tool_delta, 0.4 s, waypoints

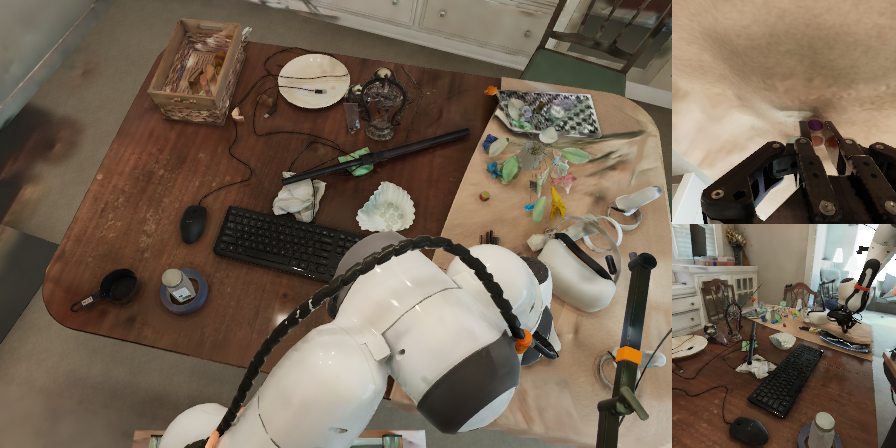R 422 1048 210, 29 94 -19, 56 0 83, 20. Camera 1071, 0 89 45, 100 0 0

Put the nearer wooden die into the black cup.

R502499403501500500480
